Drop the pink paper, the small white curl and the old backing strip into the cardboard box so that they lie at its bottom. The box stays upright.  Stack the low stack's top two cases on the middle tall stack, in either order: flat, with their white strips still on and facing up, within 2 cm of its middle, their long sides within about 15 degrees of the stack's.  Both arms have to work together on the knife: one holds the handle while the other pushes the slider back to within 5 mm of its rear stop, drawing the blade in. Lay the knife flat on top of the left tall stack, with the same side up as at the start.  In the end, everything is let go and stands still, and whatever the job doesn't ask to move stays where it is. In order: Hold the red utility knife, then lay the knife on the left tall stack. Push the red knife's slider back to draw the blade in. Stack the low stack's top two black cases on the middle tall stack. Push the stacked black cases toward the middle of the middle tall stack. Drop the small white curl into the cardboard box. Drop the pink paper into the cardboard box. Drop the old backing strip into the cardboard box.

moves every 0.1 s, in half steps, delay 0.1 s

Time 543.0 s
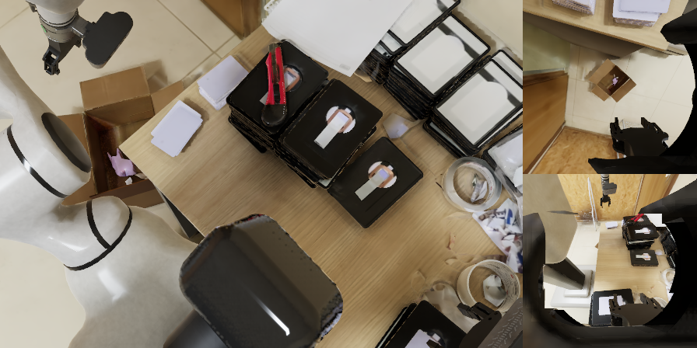C572 R564703260467589532569500572061e580638182 L405740385473595516449500414061e410619343

hold
hold
hold
hold
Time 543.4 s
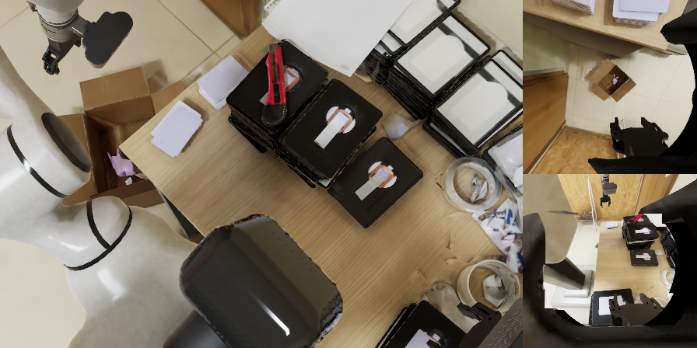C572 R564703260467589532569500572061e580638182 L405739386473595516449500414061e410619343

hold
hold
hold
hold
